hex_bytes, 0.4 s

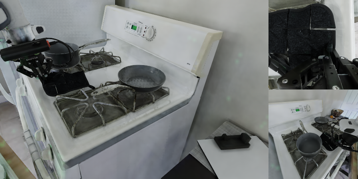R -351 361 594, 16 98 8, -88 18 -44, 9. Camera 420, 3 55 84, 100 -6 0

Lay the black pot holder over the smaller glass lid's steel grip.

800800800800800800FFF
